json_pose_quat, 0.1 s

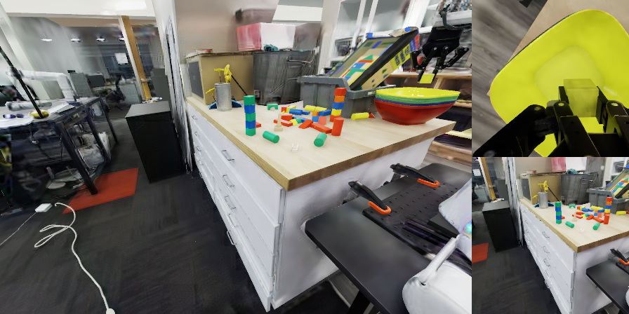R 324 -363 168, 2 0 -100, 82 57 1, 29. Camera -9 534 249, 81 -34 -47, -41 -91 -6
{"arm": {"position": [0.324, -0.363, 0.168], "rotation": [0.008, 0.465, 0.885, 0.002], "gripper": 0.029}}

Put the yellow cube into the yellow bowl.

{"arm": {"position": [0.331, -0.384, 0.130], "rotation": [-0.003, 0.461, 0.888, -0.002], "gripper": 0.019}}
